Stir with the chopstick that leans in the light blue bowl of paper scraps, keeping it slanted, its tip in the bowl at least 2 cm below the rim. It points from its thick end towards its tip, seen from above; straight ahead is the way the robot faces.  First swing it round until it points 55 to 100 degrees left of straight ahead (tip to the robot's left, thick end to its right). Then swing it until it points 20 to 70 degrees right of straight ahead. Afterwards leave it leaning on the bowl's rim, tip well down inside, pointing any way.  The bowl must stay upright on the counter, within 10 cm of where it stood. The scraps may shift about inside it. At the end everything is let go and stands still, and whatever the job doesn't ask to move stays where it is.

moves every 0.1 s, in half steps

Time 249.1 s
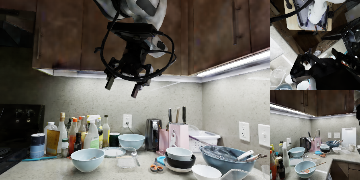C495 R487497353467594488413474541088e433429270

R487514525505492497500
R476526548511482495500
R454552590522468489500
R437572621528458488500
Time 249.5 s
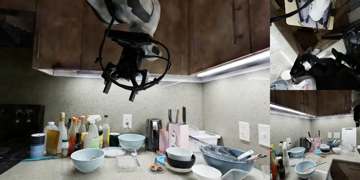C495 R485499358470595490409475534088e433429270

R425588635532452487500
R424596638534450486500
R427600635534452486500
R431604632534452486500
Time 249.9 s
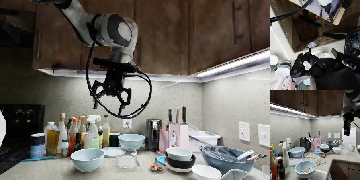C495 R472515382480598501402480504088e435428274

R435606631532452487500
R437610631532452489500
R437614631530454489500
R438618628530454487500
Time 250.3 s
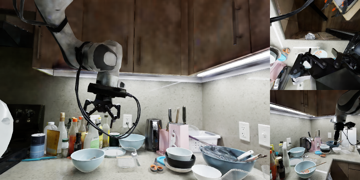C495 R462531401486598513403489478088e437428284

R446610616526458488500
R453602605524462489500
R467578583519472492500
R478558566515478495500
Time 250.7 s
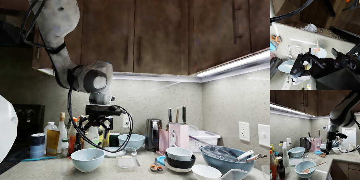C495 R454546415488597521408497460088e438428299

R489530543510486498500
R497508531508492498500
R499496523506496499500
R498492521506498501500
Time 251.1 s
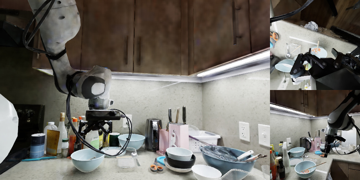C495 R454550417488597523410499457088e438429303

R498492517
R498494517
R499496513
R498498509
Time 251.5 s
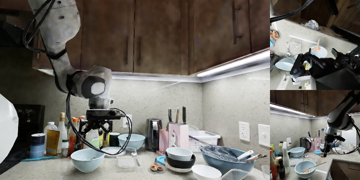C495 R453549419488596524410500456088e438429303

R499500506
R501502504
hold
hold
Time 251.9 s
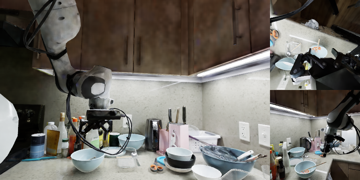C495 R453549420488596525410500456088e438429304

hold
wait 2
R498526502
R497554507
R496586509
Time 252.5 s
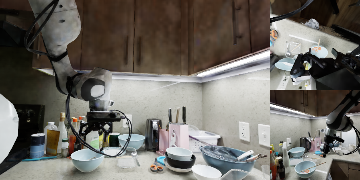C495 R453551420487596525410500456088e438430305

R494610511
R496604509
R495588507
R497558507
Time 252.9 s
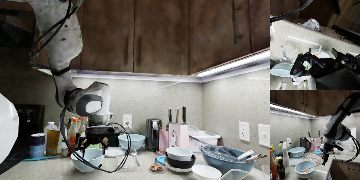C495 R452567421488596524410499456088e437434317

R498532509
R500512508500500498460
R499502506500500498460
R499498504500500500460
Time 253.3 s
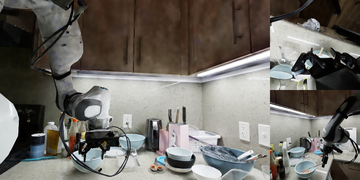C495 R452570422488596524410500456071e437435320

R500498502500500500460
R500498500500500500460
R500498500500500500460
R500498500500500500460
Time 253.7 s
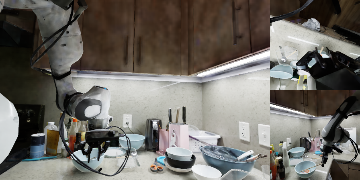C495 R452570423488596524410500456040e437435321

R500498500500500500460
R500500498500500500469
R500500498500500500478
R500500498500500500487
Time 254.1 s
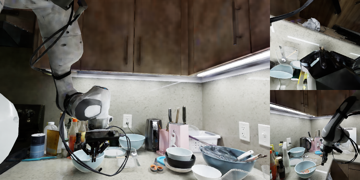C495 R452570423488596524410500456006e437435321

R500500498500500500494
R500500498500500500494
R500500498500500500494
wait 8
R508490498500496498494
R513480501498492498494
R529466504490480494494
R544454507484468491494
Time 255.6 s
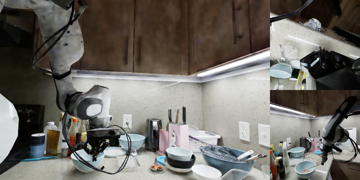C495 R454569423489597522413501451006e438435320

R559452518482456492494
R567458526484450491494
R563472535489448494494
R558490540491450496494
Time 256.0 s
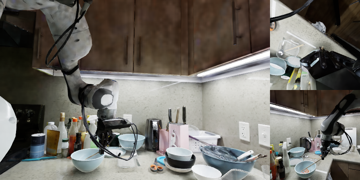C495 R462562426489598515427502432006e440436321

R546504539491458498494
R536508535493466497494
R524508525494478499494
R514504515494486499494
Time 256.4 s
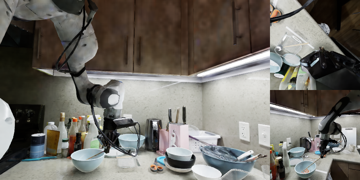C495 R466563431488599512437502422006e442438326

R508502508494492501494
R505498503494494501494
R504498501494494501494
R504496501494496501494
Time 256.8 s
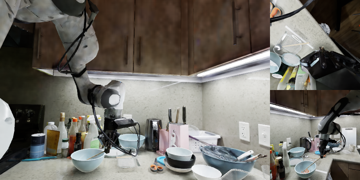C495 R466563431487599511439501421006e442439327

R506498501
R506500501
R504502501
hold
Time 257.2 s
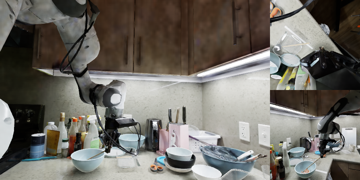C495 R467563432487599509440500420006e442439328

hold
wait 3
R489498488502510500494
R479498478502520500494
R463498461502538500494
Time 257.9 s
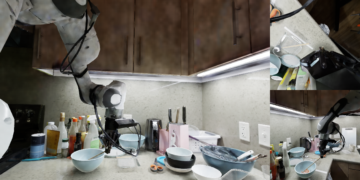C495 R467564431487599509436498423006e442439328

R447496446504550499494
R431492437505562497494
R421488429505568497494
R415486431505572497494
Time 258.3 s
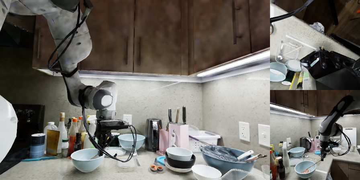C495 R458565426491599511417498444006e439436323

R412484434506574499494
R411486442506574499494
R411488450508574498494
R409488461508574498494
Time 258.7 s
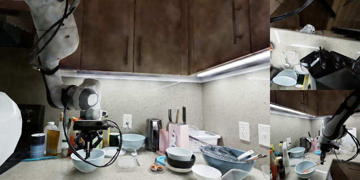C495 R445564420497599513403500477006e435433316

R407490469508576500494
R403490480508576500494
R404492491509574502494
R404492501509574502494
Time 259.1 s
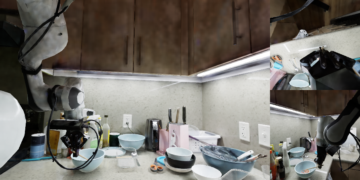C495 R431564418504599514401502514006e433432314

R406494509507574503494
R409494522507574503494
R413498534504574501494
R418510547502574500494
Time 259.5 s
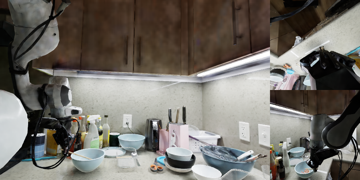C495 R419562421508599515412500548006e429433315

R423524558502574500494
R434532562502568498494
R442536564503562497494
R459532554503550497494
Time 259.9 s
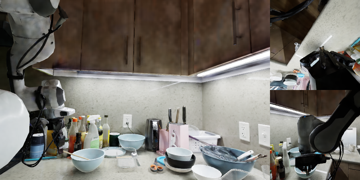C495 R410564428512598513430500572006e425437323

R469526544502540498494
R483516526502526498494
R489508515502516498494
R493504506500510498494
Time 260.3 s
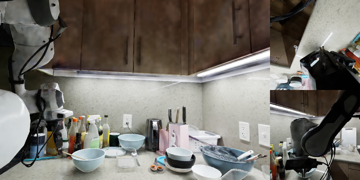C495 R407567434515598512442499581006e422441329

R494504499500506498494
R495504497
R495504495
R495502495
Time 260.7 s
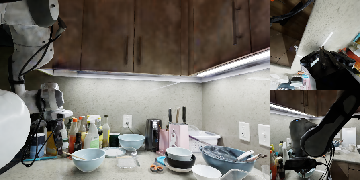C495 R407568434516598511443500582006e421441329

R495502497
hold
hold
hold
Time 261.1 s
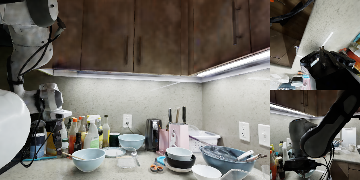C495 R406568434516598511444500583006e421441329

hold
R500498500500500500514
R500498500500500500512
R500498500500500500511
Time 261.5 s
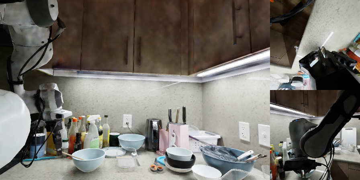C495 R406568434516598511444500583016e421441329

hold
hold
hold
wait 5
R500474498500500500540
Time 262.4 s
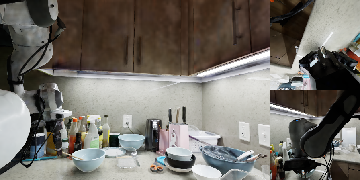C495 R406568434516598511444500583019e421441329

R500446498500500500540
R500404498500500500540
R497370497500498502540
R496364493500498502540
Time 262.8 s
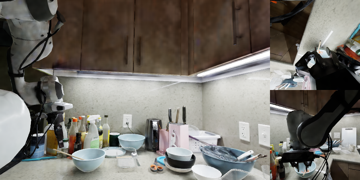C495 R407559435517598511445500583046e422439326

R495374489500496502540
R495418485499496504533
R493460485499496504525
R493490487497496505517
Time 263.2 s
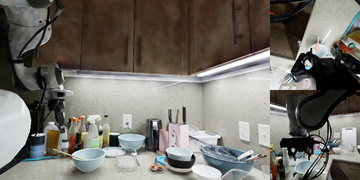C495 R407542435518598512445499584084e424435319

R492504490497496503508
R492506490497494505500
R490506492497494505500
R492506492497496505500
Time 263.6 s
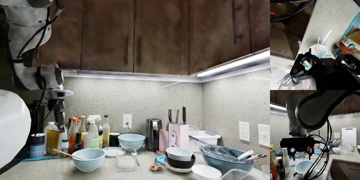C495 R407542434517598512444500583088e424435319

R496504493
R499502494
hold
hold
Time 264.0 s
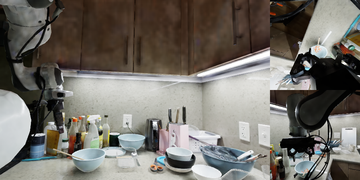C495 R406543434516598511443500582088e424435319

hold
hold
hold
hold
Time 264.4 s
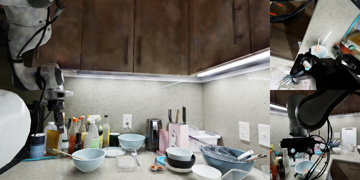C495 R406543434516598511444500583088e425435319

hold
hold
hold
hold
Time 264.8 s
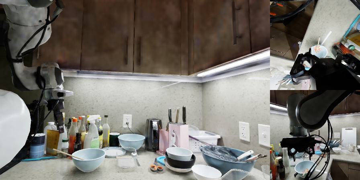C495 R406543433516598511444500583088e425435318

hold
hold
hold
hold
